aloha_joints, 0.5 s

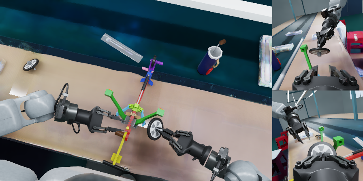R joints 1 -1 -88 123 60 26 -27, 265 -81 204, 29 93 -23, 91 -34 -23, 8. L joints 45 -8 23 -127 -34 -9 31, 247 51 213, 8 -92 -39, -99 -2 -15, 31. Camera 136 -28 1060, 28 7 -96, 24 -97 0
[0.781, -0.133, 0.407, -2.223, -0.595, -0.156, 0.540, 0.35, 0.015, -0.020, -1.531, 2.148, 1.055, 0.451, -0.466, 0.09]

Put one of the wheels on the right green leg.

[0.781, -0.133, 0.407, -2.223, -0.595, -0.156, 0.540, 0.35, -0.035, 0.167, -1.564, 2.184, 1.009, 0.532, -0.293, 0.00]
